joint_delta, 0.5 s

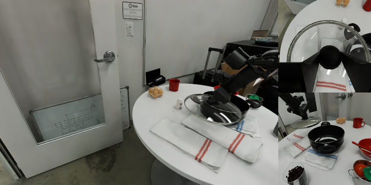R joints 12 136 113 -34 0 0, 577 120 198, 53 11 -84, 20 -98 0, 40. Camera 339 709 510, 72 -51 -47, -58 -82 1

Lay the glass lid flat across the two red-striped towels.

R571487473513497496460
